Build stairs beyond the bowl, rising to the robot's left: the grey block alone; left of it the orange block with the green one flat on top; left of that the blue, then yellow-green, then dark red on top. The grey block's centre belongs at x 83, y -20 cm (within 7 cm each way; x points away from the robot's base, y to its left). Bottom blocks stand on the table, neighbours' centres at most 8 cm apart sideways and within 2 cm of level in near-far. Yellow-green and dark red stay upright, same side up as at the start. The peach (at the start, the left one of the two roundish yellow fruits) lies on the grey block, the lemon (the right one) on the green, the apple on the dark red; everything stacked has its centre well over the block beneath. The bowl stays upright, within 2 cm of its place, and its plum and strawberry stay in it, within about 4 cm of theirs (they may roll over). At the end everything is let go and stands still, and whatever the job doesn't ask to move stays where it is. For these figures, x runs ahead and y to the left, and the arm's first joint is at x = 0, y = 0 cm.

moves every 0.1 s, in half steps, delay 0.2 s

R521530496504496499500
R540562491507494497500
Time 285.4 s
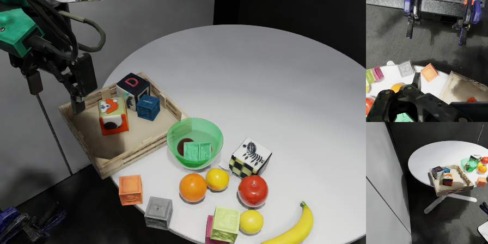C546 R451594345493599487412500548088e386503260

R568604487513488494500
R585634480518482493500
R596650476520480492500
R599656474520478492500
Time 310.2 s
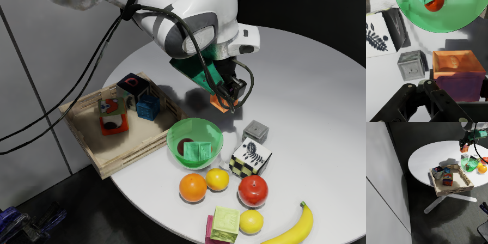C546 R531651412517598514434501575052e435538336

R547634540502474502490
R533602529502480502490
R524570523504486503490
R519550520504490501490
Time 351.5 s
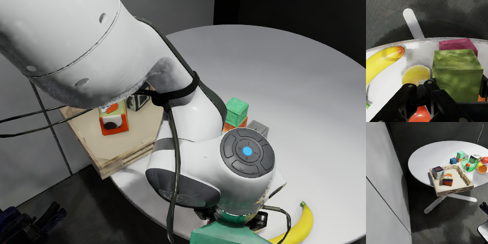C546 R526668331504598520403499522051e446521304

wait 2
R491476496
R485452493
R485422513498504500490
R484398532498508502490
R485388581499514504490
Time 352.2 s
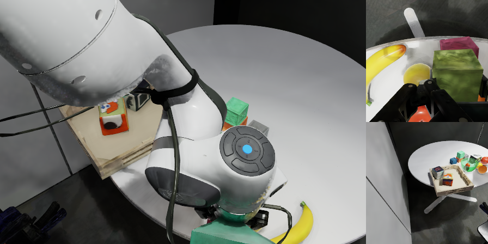C546 R527666331505598520403501522051e445519303

R488390618501516504490
R487408642501518504490
R493426651499520506490
R495442652497520506490
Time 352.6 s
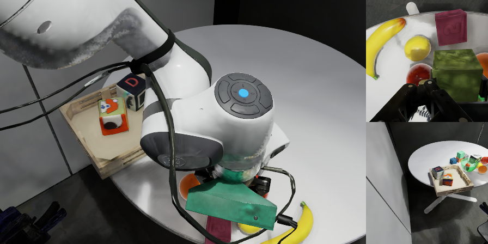C546 R527651343508598521404502527051e436514303

R500450651497520506490
R504456651495522505490
R509462653495522505490
R515470656493522505490
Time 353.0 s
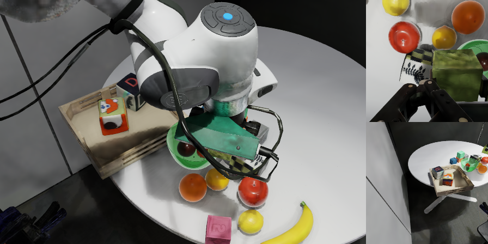C546 R524640369509597522407501536051e431513308

R516478660493520505490
R520492663491520502490
R521506665491522502490
R523536665491522502490
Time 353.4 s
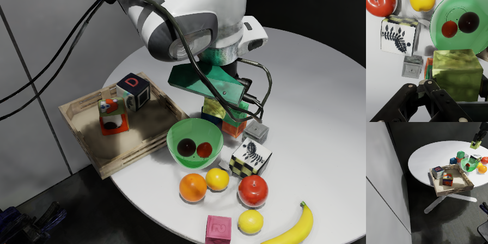C546 R522632393510597522410499544051e431517316

R525562666489522502490
R529608648490520500490
R530642632490520500490
R529658591490520498490
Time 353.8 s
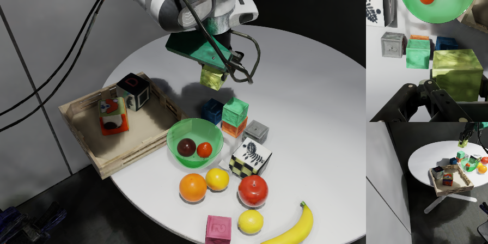C546 R522634418510597521415497553051e433528329

R528658558492518498490
R524626533494514499490
R522594523498510498490
R519560518500506498490
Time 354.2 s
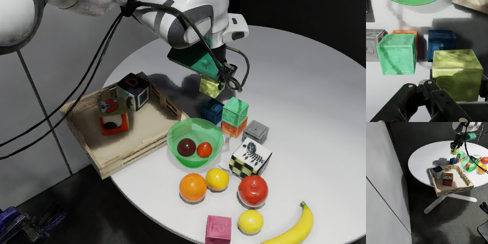C546 R523655430512598517420499559051e438546340

R516538513
R514528511
R511526508
R506518499
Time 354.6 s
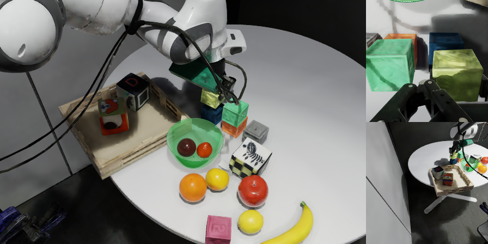C546 R525665432513598516420501561051e439555343

R502512492
R500510492
R500510492
R497510493
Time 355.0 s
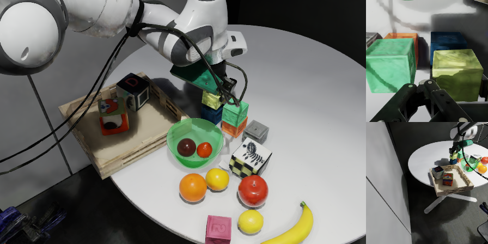C546 R525666432514598516421501561051e440556343

R495510493
R495510493
R495510493
R497508495
R496504497
R498502500
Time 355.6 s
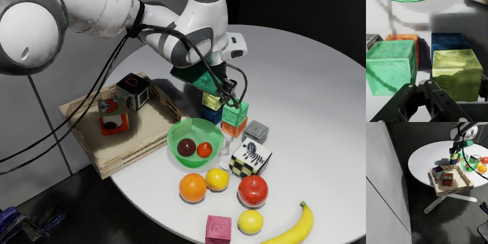C546 R525667431513598516421501561051e440556343

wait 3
R500504500
R500510500
R500510500
R500510502
R502508502500500500514
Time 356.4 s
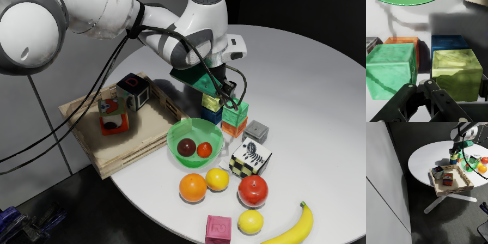C546 R525667431513598516422500562051e440556343

R502506502500500500512
R502506502500500500512
R502506502500500500506
R504506503
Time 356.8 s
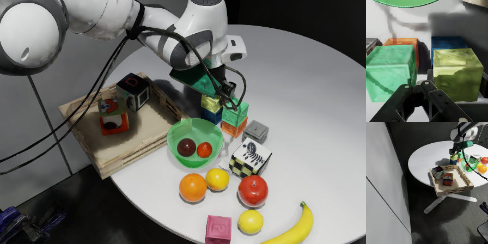C546 R525668430513598516422500562060e440556343

R504504503
R504502503
R503500505
R503500505
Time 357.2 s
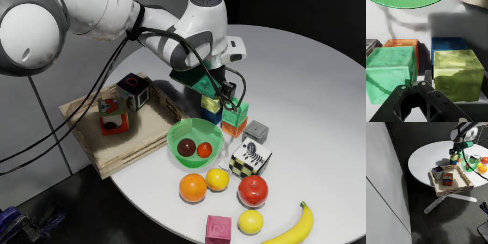C546 R525669430513598516422500562063e440556343

R503500505
R501500504
R496478491
R488454479
R483416470500496502500
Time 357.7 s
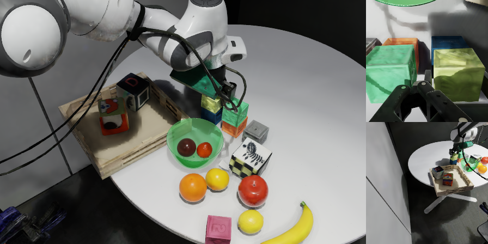C546 R525669431513598516422500562063e440556343

R480382457498490502500
R477364420498482502500
R472358381493476503500
R466386337491472504500
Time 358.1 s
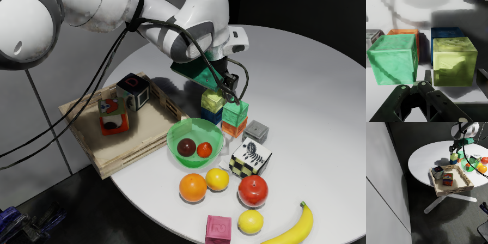C546 R526659431514597519421499561063e439550341

R460414307491470504500
R455450288491468506500
R454472283493468505500
R454490285495468503511
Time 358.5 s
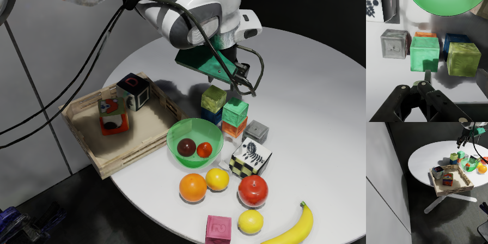C546 R528643415512597520415500553063e437534331

R450502293498468502511
R449508299500470502508
R450512303502470502500
R449514307504470501500
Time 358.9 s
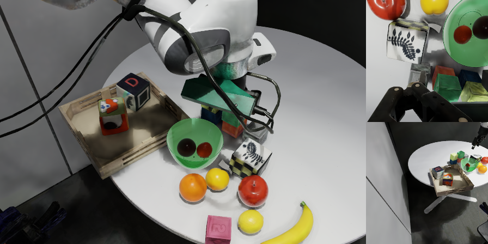C546 R528643385509598518409501541075e436521318

R451514309504470501500
R450520313504470501500
R452524318502468500500
R458546337502470498500
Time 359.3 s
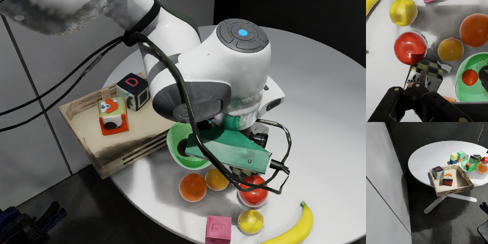C546 R527647357506598519404500530075e436515307

R466566357502472498500
R469570406502476498500
R474568444502480498500
R480544478500486498500
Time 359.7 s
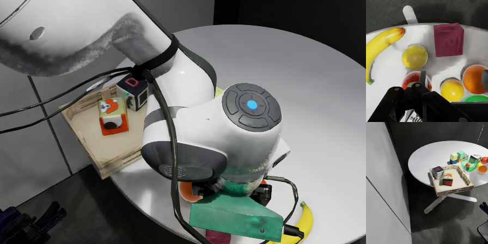C546 R524654333503598520402499518075e438513300

R485520495500490498500
R488504500500494498500
R490496498
R491494496
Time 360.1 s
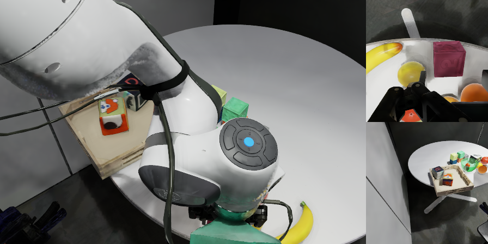C546 R523661328502598520401499513075e441516300

R491494494
R491494494
R491494494
R491494494
R491496494
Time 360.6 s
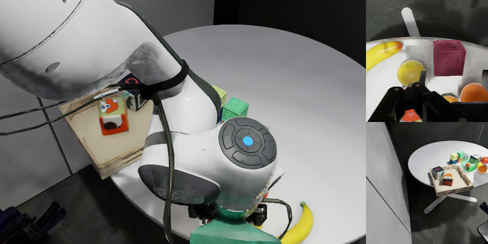C546 R523661329502598520401500512075e441516300

R489496494
R491496494
R493494497
R496496497
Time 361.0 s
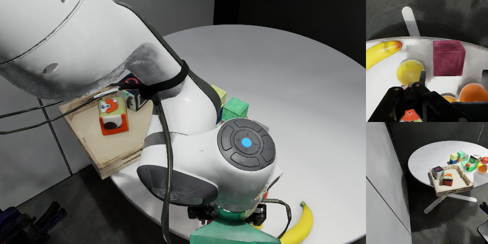C546 R523661328502598521401500511075e441515300

hold
hold
hold
hold
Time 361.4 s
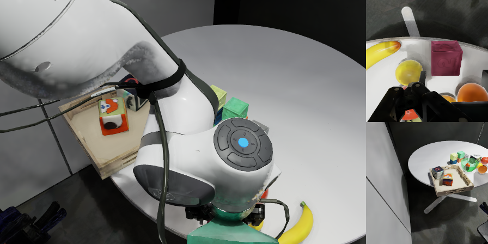C546 R522661328502598521401500511075e440515300

hold
R507530505
R514556513
R515582519
R516602523
R518600524
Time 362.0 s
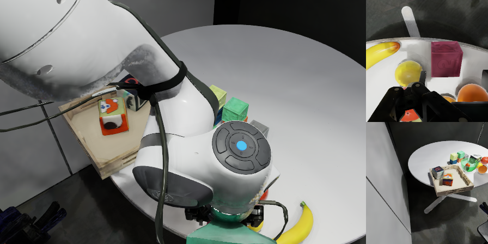C546 R521663328503598521401500511075e441516300

R522592525
R522576523
R523562521
R521548520
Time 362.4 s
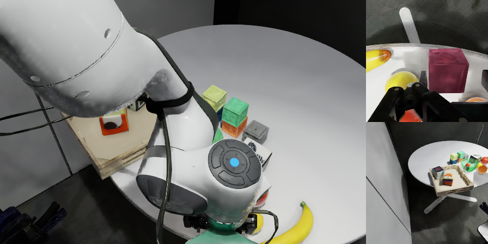C546 R521675330502598520401500511075e448522304

R521540518
R512526512
R504514509
R505510507
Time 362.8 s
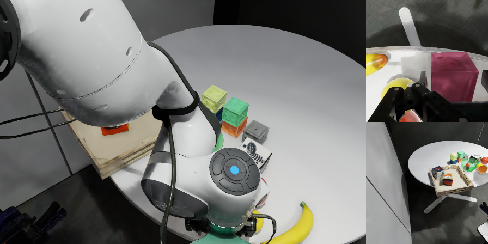C546 R522680331502598520401500511075e452526305

R505508507
R505508507
R504508509
R504508509
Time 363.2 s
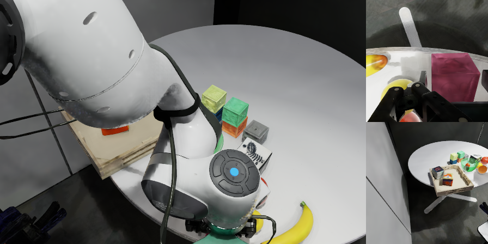C546 R522681331502598520401500511075e452527305

R505508507
R505508505
R506508503
R506508503
R504506501
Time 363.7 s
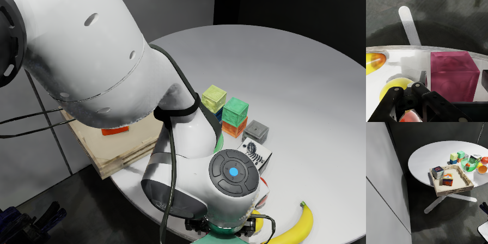C546 R522681332502598521401500511075e453527305

hold
hold
hold
hold
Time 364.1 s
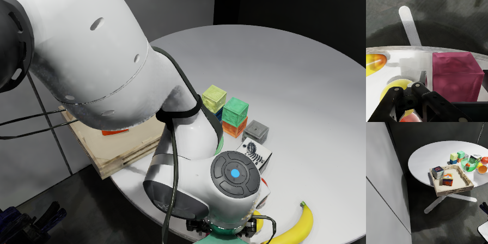C546 R522682332502598521401500511075e453528306

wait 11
R498498500500500502460
R498498500500500502460
R498498500500500502460
R498498500500500502460
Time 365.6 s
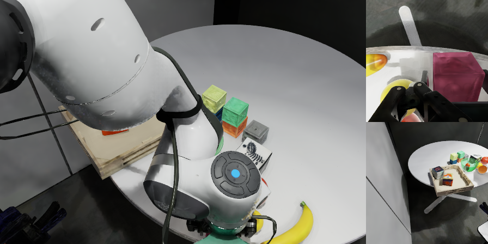C546 R522682332502598521401500511066e453528306

R498498500500500502460
R498498500500500502460
R498498500500500502460
hold
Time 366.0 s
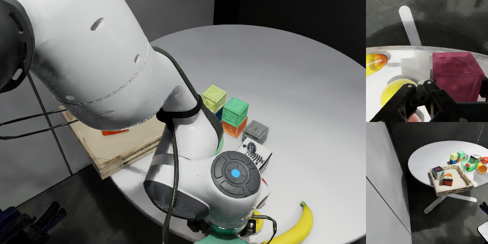C546 R522682332502598521401500511052e453528306

hold
hold
hold
R494474497
R489452496
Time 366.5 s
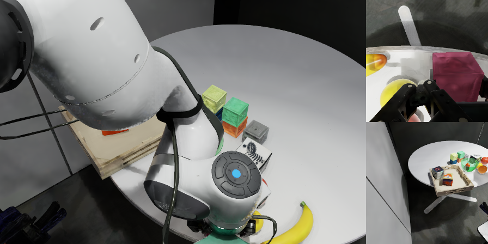C546 R522682332502598521401499511052e453527305

R489416506498506500490
R486390520498512498490
R490374561500518498490
R495370599500522498490
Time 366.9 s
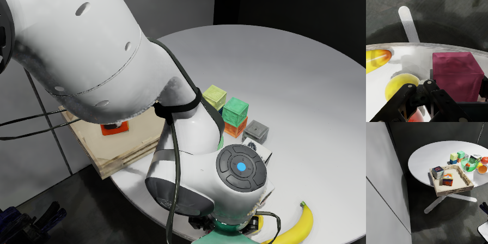C546 R523676332501598520401499511052e450524305

R494386629500526500490
R493406643500526500490
R497430652500528500490
R505448656498528500490
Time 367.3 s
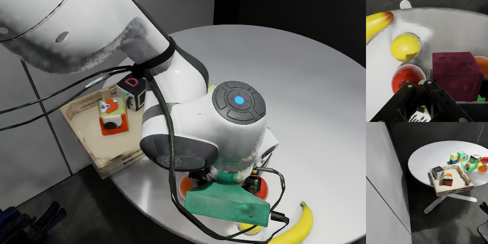C546 R523657347504598520402499521052e439516306

R511460657498528500490
R518466662498528500490
R523476667498528500490
R526484670496526497490
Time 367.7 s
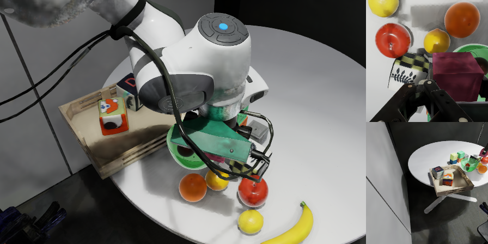C546 R521646371506598520406499534052e433516312

R530492675496526497490
R531498679496526497490
R534508686496526497490
R537518688496526497490
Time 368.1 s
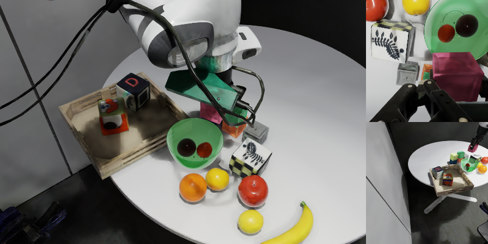C546 R521639395508598519411498546052e432521321

R532544673496524497490
R527568656496522497490
R524586610497516495490
R523592574499510496490
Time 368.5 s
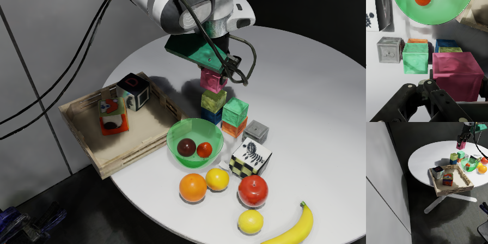C546 R522638420510598518418498557052e433532333

R522578543499506496490
R521558528
R520540524
R516534521
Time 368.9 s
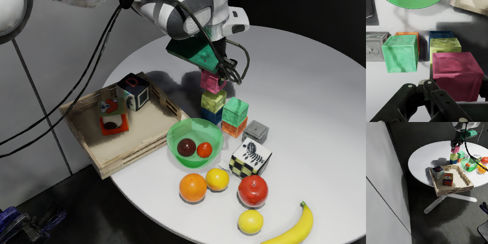C546 R523649429511598515421500561052e436544340

R510524512
R506518503
R503516505
R503514507
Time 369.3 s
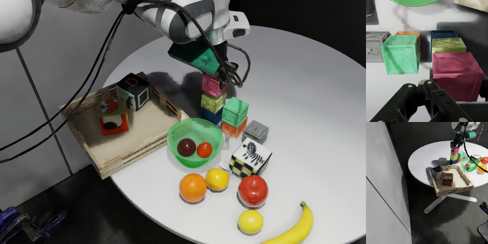C546 R524652429512598514421501562052e436547341

R500516508
R500516508
R500516508
R500516508
R498516508
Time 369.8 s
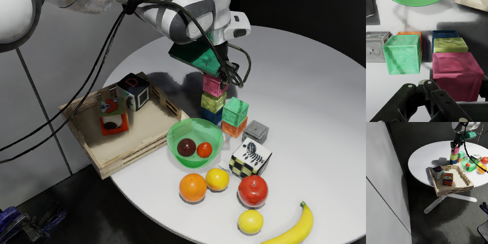C546 R524652429512598514421501562052e437547341

R497514507
R495510507
R497504506
R497500504
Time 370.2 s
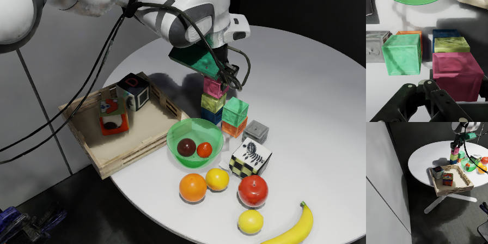C546 R525653429513598515422501562052e437547341

hold
hold
hold
hold
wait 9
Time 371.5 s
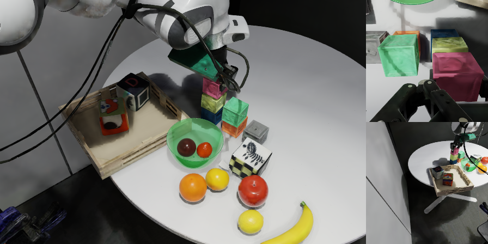C546 R524654430513598516422500562052e437547342

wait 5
R500504500
R500508500
R500510500
R500510500
R500510498500500500514
R502510498500500500510
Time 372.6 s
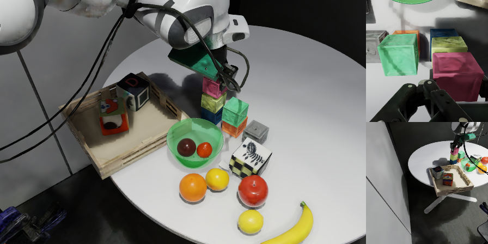C546 R524654430513598516422500562052e437547341

R502510498500500500510
R502508498
R500508500
R500508500
